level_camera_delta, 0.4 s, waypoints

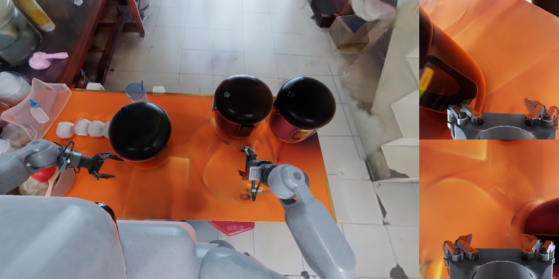R 151 789 225, -26 87 43, 4 -43 90, 88. L -410 878 208, 64 77 -1, -49 40 -77, 89. Camera 931, 2 92 38, 100 -2 0

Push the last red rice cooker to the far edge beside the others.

R501499500500500500501 L519485525501497499501
